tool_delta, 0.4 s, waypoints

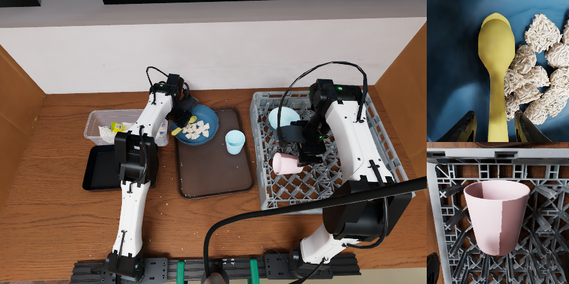R 256 638 333, -12 99 -2, -2 2 100, 91. L -135 787 545, 11 97 21, 82 3 -57, 28. Camera 849, -1 87 50, 100 1 0

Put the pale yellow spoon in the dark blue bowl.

R500500500500500500499 L495507442503507501499
